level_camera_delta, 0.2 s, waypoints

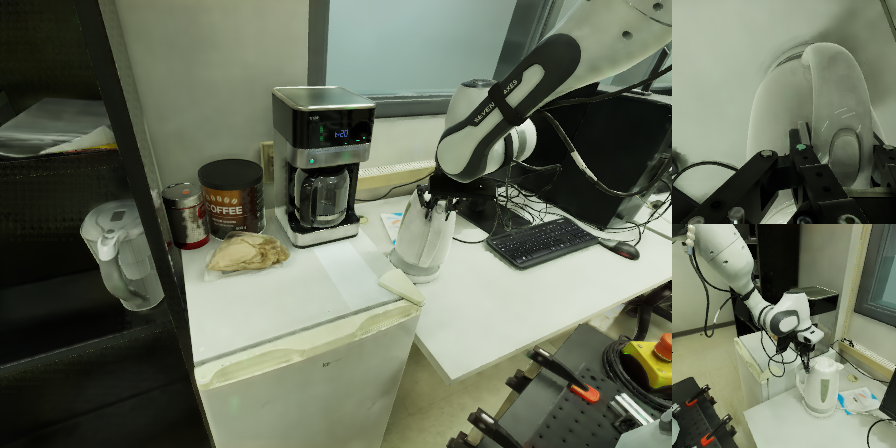R 292 425 711, 5 98 18, -99 2 14, 33. Camera 659, 4 55 84, 100 -7 0

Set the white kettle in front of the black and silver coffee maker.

R495433470501501502467
